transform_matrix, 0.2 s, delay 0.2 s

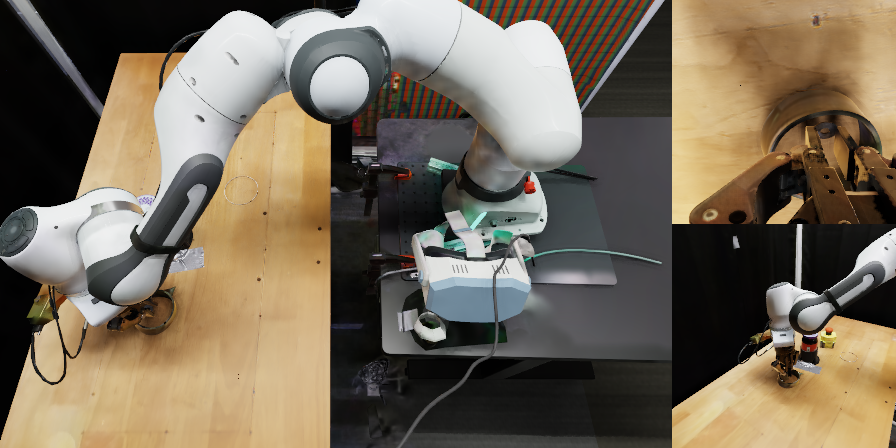R 660 274 21, -13 1 -99, -7 -100 0, 17. Camera 266 491 865, 3 -45 -89, -100 -6 0
matrix: 0.989 -0.071 -0.133 0.660 -0.070 -0.997 0.012 0.274 -0.133 -0.003 -0.991 0.021; gripper: 0.017

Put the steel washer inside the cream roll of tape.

matrix: 0.988 -0.071 -0.140 0.657 -0.071 -0.997 0.008 0.273 -0.140 0.002 -0.990 0.022; gripper: 0.000
